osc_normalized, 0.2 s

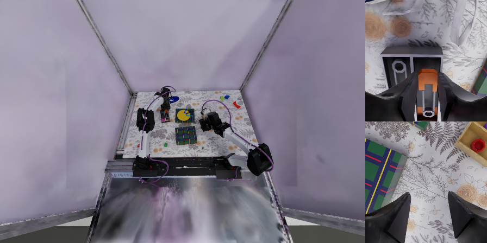R 282 -144 115, 61 36 -71, 50 -87 0, 50. L 490 181 52, 38 7 -92, 19 -98 0, 24. Camera -169 10 958, 50 2 -86, 0 -100 -2

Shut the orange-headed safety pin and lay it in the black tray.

[0.000, 0.000, 0.000, 0.000, 0.000, 0.000, -0.18, -0.003, 0.002, -0.003, 0.001, 0.004, 0.000, 1.00]
